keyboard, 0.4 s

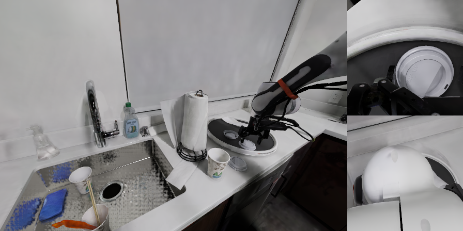R 458 424 583, 0 100 -2, -100 1 9, 88. Camera 473, 2 42 91, 100 -5 0

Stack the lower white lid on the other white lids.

> r1
